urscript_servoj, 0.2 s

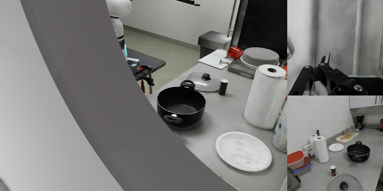R joints -94 69 20 -104 -32 124 -57, 106 -331 -89, -26 61 -74, -3 76 64, 83. Camera 1006 -903 781, -54 63 -56, 76 65 0
servoj([-1.6438, 1.2042, 0.3429, -1.8186, -0.5627, 2.1597, -0.9981])
rq_move(15)

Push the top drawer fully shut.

servoj([-1.5978, 1.0833, 0.3132, -1.9363, -0.7047, 2.3531, -0.9244])
rq_move(33)
